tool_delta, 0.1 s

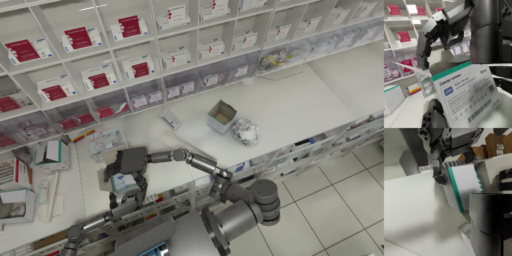R -298 1158 420, 10 99 -14, 73 -17 -66, 162, tips -101 2 163, -210 -169 120, -192 -197 120, -51 -80 42, -35 -101 41. L -367 1225 390, -42 -4 91, 85 -36 38, 113, tips -104 19 158, -174 157 132, -142 170 142, -47 84 41, -29 104 40. Camera 1305, 0 85 53, 100 0 0

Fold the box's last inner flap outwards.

R505505480493506501476t499491499i516512514m517514515r500500499l500500500 L498500498500499500492t500500500i500500501m500500501r500500500l500500500
